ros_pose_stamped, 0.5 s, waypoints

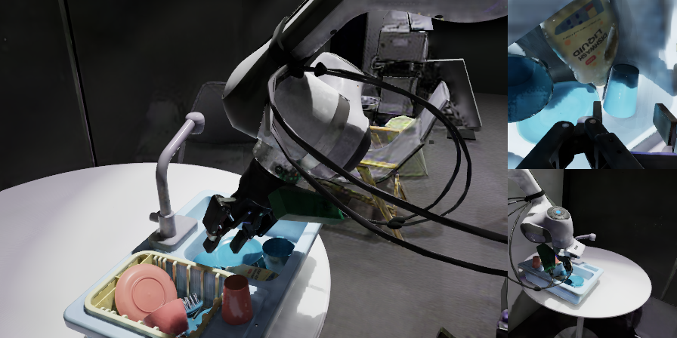R 639 28 102, 46 24 -86, 38 82 43, 50. Camera 344 479 497, 42 -80 -43, -89 -46 0
pose: {position: {x: 0.6387, y: 0.0279, z: 0.1020}, orientation: {x: 0.241, y: 0.933, z: 0.180, w: 0.198}}
gripper: {position: 0.0499}

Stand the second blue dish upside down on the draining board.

pose: {position: {x: 0.6571, y: 0.0394, z: 0.0637}, orientation: {x: 0.266, y: 0.929, z: 0.165, w: 0.197}}
gripper: {position: 0.0454}
